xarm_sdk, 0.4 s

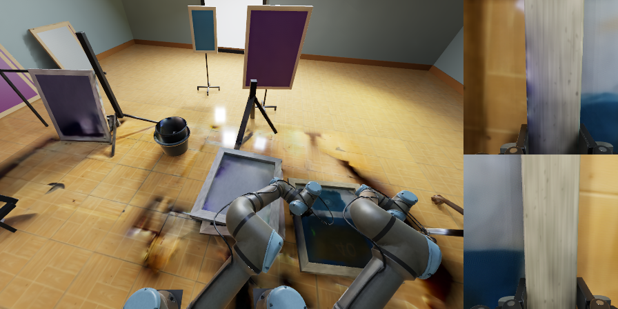R 413 -940 55, 0 -1 -100, -12 -99 1, 46. L 464 -479 59, 0 0 -100, -11 -99 0, 46. Camera -59 -42 1145, 70 -2 -71, -1 -100 2
right.set_servo_cartesian([413.0, -940.4, 54.6, 179.6, -0.1, -7.1])
right.set_gripper_position(451)
left.set_servo_cartesian([464.4, -478.8, 59.1, -179.9, 0.1, -6.4])
left.set_gripper_position(449)

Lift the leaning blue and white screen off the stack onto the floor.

right.set_servo_cartesian([410.0, -939.8, 39.5, 179.8, 0.1, -7.1])
right.set_gripper_position(61)
left.set_servo_cartesian([463.5, -479.2, 45.1, -179.9, 0.1, -6.4])
left.set_gripper_position(54)
